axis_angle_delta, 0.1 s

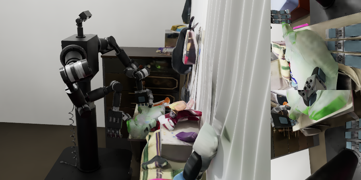R 246 -86 106, 14 95 -26, 68 10 73, 114, tips -112 -40 144, -161 -173 131, -136 -195 131, -109 -214 123. L 406 233 79, 26 -90 -35, -52 17 -84, 27, tips -109 69 129, -100 102 127, -74 118 127, -52 137 120. Camera 518 -1837 1006, -10 93 -34, 99 11 0

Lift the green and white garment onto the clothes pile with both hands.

right position: 1.0 1.8 0.0; rotation: 0.31 -0.95 -0.05 0.8; thumb: 0.0 0.0 0.0; index: 0.0 0.0 0.0; ring: 0.0 0.0 0.0
left position: -0.5 0.0 -0.3; rotation: 0.16 0.97 -0.18 0.5; gripper: 2.6; thumb: 0.1 0.0 0.0; ring: 0.0 0.0 0.0
